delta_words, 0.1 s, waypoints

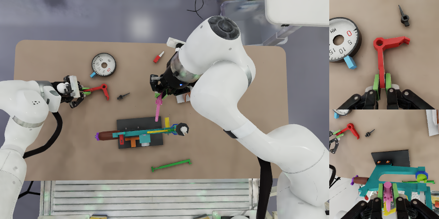R 35 763 114, -34 90 -28, 94 31 -15, 13. L -271 1001 159, 60 78 17, 27 0 -96, 7. Camera 1020, 6 99 8, 100 -6 0

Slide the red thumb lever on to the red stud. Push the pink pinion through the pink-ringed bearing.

R left 16 down 4 near 1 tipaway 1 ccw 3 tipleft 1 close 13 L right 0 tipaway 0 close 7
